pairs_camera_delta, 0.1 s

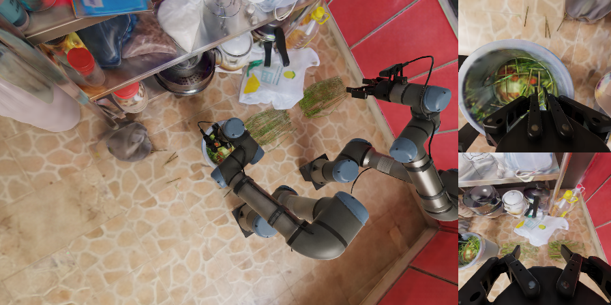R 523 -282 1002, -44 -38 81, 85 -45 26, 88. L -51 -67 1171, -23 8 97, -56 -83 -6, 14. Camera 1404, 24 -8 -97

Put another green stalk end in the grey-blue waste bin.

L: position x=-2 y=+4 z=-7 grip=+4
